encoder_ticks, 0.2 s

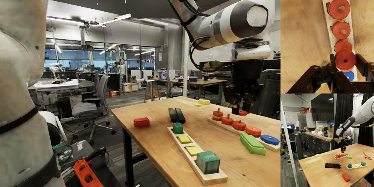R joints -14 19 -8 -110 1 130 98, 573 -236 82, 0 -2 -100, 85 -52 1, 36. Camera 63 -300 237, 63 75 -21, 76 -65 -3
1885,2260,1955,791,2060,3522,3167,36

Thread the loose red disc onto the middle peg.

1875,2295,1962,812,2080,3533,3139,0
